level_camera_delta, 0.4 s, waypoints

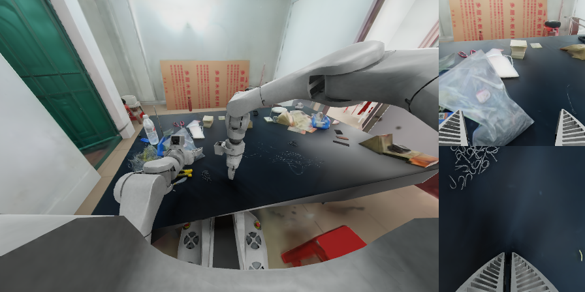R 70 542 460, 0 100 1, 39 -1 92, 6. L -155 409 533, 2 42 91, 100 0 -2, 119. Base. Camera 559, 0 59 81, 100 -1 0

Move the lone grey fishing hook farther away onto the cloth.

R504489500501500500494 L500501500500500500500 B500500500
